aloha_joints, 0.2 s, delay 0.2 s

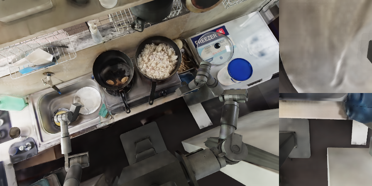R joints 159 -47 -122 -103 80 134 46, 372 -412 324, 1 0 -100, 2 -100 0, 80. L joints -111 -82 105 -76 -24 79 -55, 579 397 25, 22 -25 -94, 65 -69 33, 70. Camera 276 -40 1353, 19 -7 -98, -36 -93 0
[-1.941, -1.429, 1.831, -1.321, -0.424, 1.380, -0.958, 0.88, 2.767, -0.818, -2.127, -1.794, 1.404, 2.336, 0.811, 1.00]

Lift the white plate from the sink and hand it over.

[-1.914, -1.412, 1.787, -1.425, -0.465, 1.400, -0.943, 0.88, 2.767, -0.818, -2.127, -1.794, 1.404, 2.336, 0.811, 1.00]
